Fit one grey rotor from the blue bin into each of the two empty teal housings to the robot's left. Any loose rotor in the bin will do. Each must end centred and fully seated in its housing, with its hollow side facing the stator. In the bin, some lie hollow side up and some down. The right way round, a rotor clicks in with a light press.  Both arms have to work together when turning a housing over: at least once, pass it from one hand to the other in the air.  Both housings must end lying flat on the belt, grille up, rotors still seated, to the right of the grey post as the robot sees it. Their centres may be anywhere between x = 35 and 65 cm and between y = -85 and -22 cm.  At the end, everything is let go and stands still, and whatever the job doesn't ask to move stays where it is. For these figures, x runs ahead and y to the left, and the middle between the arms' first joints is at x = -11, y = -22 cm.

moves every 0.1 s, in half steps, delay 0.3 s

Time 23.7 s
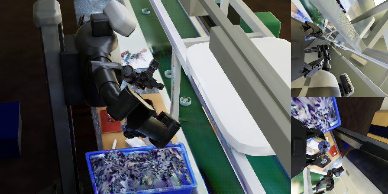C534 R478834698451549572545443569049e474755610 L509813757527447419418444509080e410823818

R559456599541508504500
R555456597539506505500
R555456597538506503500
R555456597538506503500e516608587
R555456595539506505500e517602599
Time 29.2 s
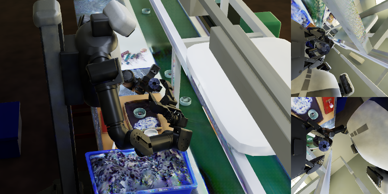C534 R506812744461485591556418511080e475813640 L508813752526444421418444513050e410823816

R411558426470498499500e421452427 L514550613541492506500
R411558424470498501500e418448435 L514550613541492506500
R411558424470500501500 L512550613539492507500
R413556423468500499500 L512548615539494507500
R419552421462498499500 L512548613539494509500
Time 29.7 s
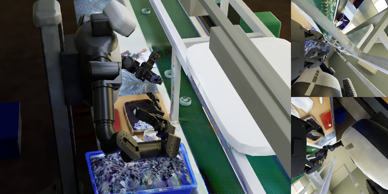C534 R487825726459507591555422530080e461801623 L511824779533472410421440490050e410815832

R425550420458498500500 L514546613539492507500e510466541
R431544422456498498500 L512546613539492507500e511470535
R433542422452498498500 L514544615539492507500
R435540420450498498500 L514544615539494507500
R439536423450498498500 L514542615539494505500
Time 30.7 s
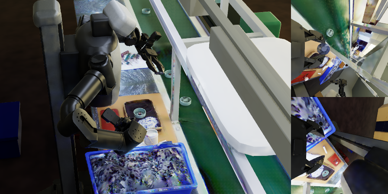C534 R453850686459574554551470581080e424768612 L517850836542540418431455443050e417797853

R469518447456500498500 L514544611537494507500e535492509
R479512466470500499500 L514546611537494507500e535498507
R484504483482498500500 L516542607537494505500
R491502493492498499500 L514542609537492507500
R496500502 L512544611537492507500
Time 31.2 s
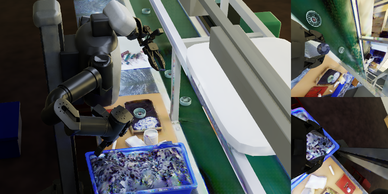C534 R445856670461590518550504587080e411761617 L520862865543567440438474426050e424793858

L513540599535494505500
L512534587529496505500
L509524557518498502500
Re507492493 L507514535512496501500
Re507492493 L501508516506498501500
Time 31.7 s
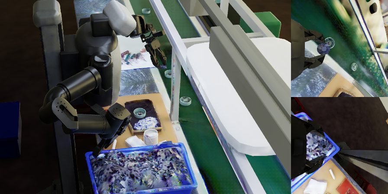C534 R444856669461591514549508587080e409760618 L523873890541584465442495419050e432792858

L500502504
hold
hold
hold
R502512498498500500488 L509502493
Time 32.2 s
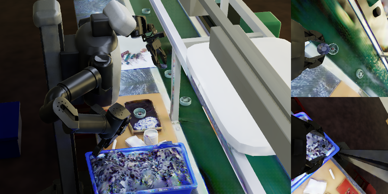C534 R444856669461591515549507587080e410760617 L524875897541587472444500417050e437792858

R502524496498500498488 L519504486
R500536496500500498491 L540510472
R500542496 L557514463
R500536496 L549516465
R500530498 L532516479
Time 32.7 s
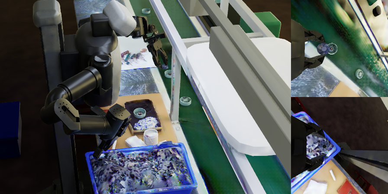C534 R444860668462592513549508587070e411761617 L526876895541587472444500417050e438793857

R500518498 L513518493
R500506500 L506518497
L500512500
hold
hold
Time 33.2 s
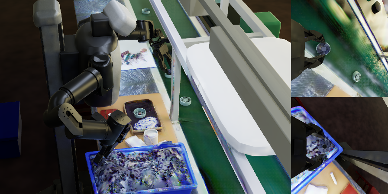C534 R444866667462592513549508587068e413764616 L534881889541587472443500418050e445796854

hold
L502498502500500500514
L502498502500500500512
L500494500500500500509
L500492498
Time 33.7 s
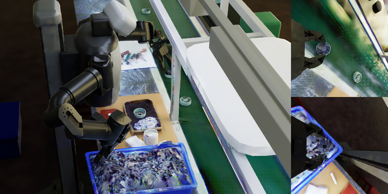C534 R444866667462592513549508587068e414764616 L535881889541587472444500417052e445796854

L500482502
L500472504
L498472504
L498478502
L498488502
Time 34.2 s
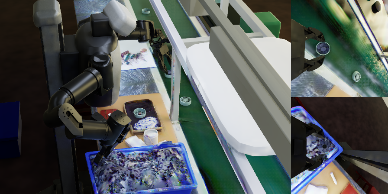C534 R444867667462591513549508587068e414764616 L535878889541587472443500418060e444796855

L500494502
hold
hold
L496500504500500500460
L495502509500500500460
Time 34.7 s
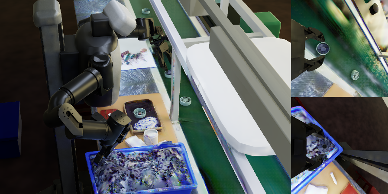C534 R444867667462591513549508587068e414764616 L535876889541587472443500418060e443795856

L495506507500498500460
L498508504500498500466
L500512502500500500477
L502514500500500500489
L500516500
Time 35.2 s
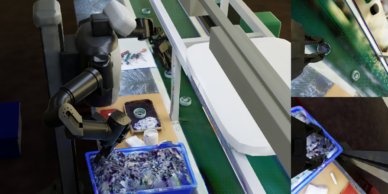C534 R444867667462591513549508587068e414764616 L534877890541587472444500417011e443795856

L500516500
L500516500
L502514500
L500514500
L500512500
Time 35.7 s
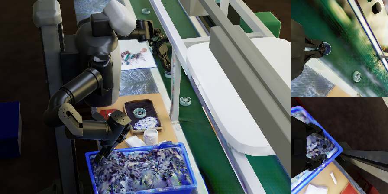C534 R444867667462591513549508587068e414764616 L534880890541587472444500417000e445796855

L500508500
L498508500
L498498498
L498488498
L498484500
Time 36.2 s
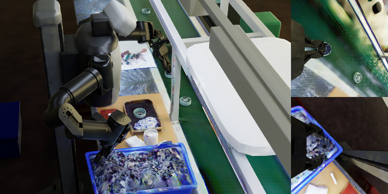C534 R444867667462591513549508587068e414764616 L534882890541587472444500417000e445796854

L498478504
L498486502
L500494502
hold
hold
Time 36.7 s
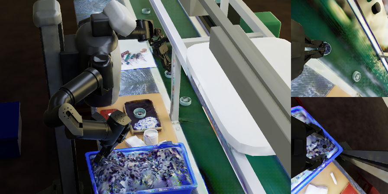C534 R444867667462591513549508587068e414764616 L534878890541587472444500417000e444795855

R500500500500500500475 L500486498498500500540
R500500500500500500475 L500472496498500498540
R500500500500500500480 L496464472490502497540
R500500500500500500493 L487464449482504496540
R500500500500500500494 L483460419471506495540
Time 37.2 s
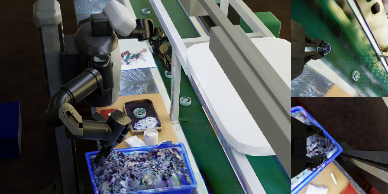C534 R444867667462591513549508587050e414764616 L534876889541586471444499417025e442795856

R500500500500500500494 L477454404465506495532
R500500500500500500494 L477452396463506493518
R500500500500500500504 L477450396463506493508
R500484502 L476450394463508493500
R498470504 L478450392461508493500e464532477
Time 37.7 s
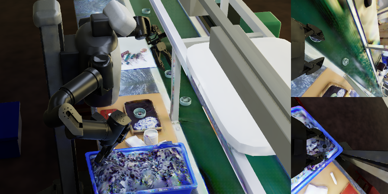C534 R444867668462591513549508587049e413764616 L530865867543573447439480423078e432796856

R504452520506500499500 L478452392461506493500e467538471
R509440535512500499500 L480448391461506491500
R526448562524500500500 L478448392461506491500
R540460585534500501500 L478450392461506493500
R551466596540500500500 L476452390461508493500
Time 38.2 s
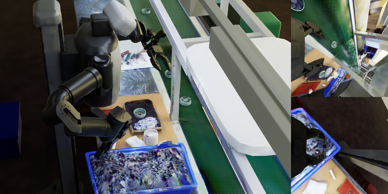C534 R445859671462591517550505587049e413763616 L525853841543550425434461436080e424801852

R551464598542500502500 L478450392461508491500
R556462591542500502500e573548481 L478450392459506494500
R560458587544500502500e579544485 L478450392459506494500
R566456584544500502500 L478450392461506493500
R567456578544500500500 L478452390461506493500e483546427
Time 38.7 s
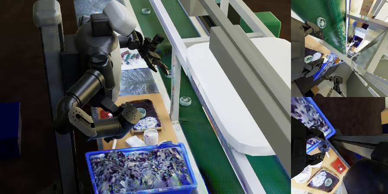C534 R457847696460577550551474582049e428769611 L519838810539513409427445460080e416810841

R569456576544500500500 L476452388461508493500e485546421
R571456574544500502500 L478448386459508492500
R573456570542500502500 L478446388459508492500
R574456568542500502500 L478450388459506494500
R577450575546500502500 L479454397463506495500
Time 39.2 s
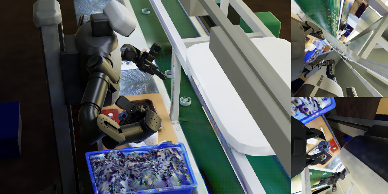C534 R474834719460548578553443562049e451780610 L514824783534478408421440485080e412820825

R579448579548502502500 L479458405465506495500
R579446575548502500500 L488470435475504494500
R579446573548502502500 L490480457484504497500e497500494
R572452568542502502500 L496492482494502499500e496494522
R564458561538500501500 L495504492
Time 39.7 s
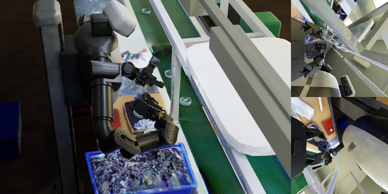C534 R493821736460512591555424534049e465802625 L509814759527450418418443507080e410825810

R544470542526500500500
R529482530516500501500
R513492511508500501500 Le499496516
R503498506 Le499496516
L500504498
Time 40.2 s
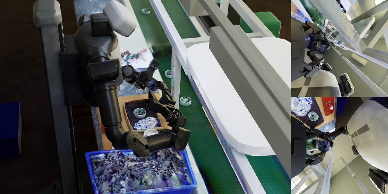C534 R507812749461485591557418511049e474817645 L509812757526447419417444509080e409825810

hold
hold
hold
hold
hold
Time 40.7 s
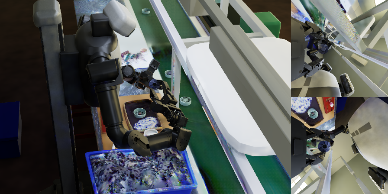C534 R507812749461483591557419510049e475818647 L509812757526447419418444509080e409825811

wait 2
L499498490
L498496480
L495494464498502500500
L494494454
L494494460e500500504
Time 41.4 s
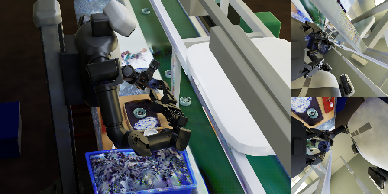C534 R507812749461483590557419510049e475818647 L509812755527448419418444509080e409825811

L495494470e501498514
L494500482
L497496492
hold
hold
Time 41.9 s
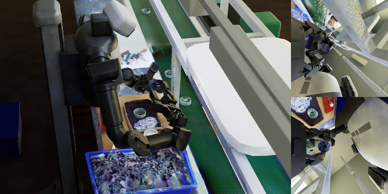C534 R507812749461483590557418510049e475818647 L508811747526447419418444510080e409825811

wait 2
L500500500500502500463
L500500500500502500463
L500500500498500500469
L498500500498500500487
L500502500500500500494
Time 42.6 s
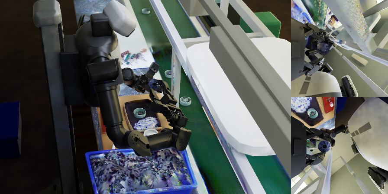C534 R507812749461483590557418510049e475818647 L508811747526447419418444510056e409825811

L500502500500500500494
L500500500500500500494
L500500500500500500504
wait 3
R500500500500500500531
R500500500500500500531
R500500500500500500525
R500500500500500500510
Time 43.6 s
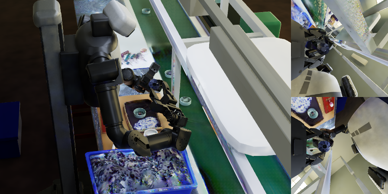C534 R507812749461483590557418510054e475818647 L508811747526447419418444511050e409825811

hold
hold
hold
hold
R501498488 L499504516
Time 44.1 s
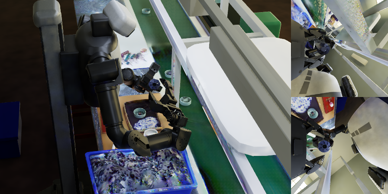C534 R507812749461483590557418510080e475817646 L508811747526447419418444511050e409825812

R500496478 L501506530
R498496458 L498520542514502497500
R499496442 L492532545528504494500
R500498450 L484550546543506488500
R499500466 L478560544555510485500
R499500484 L476564546561510484500
R501502494 L476562548561510483500
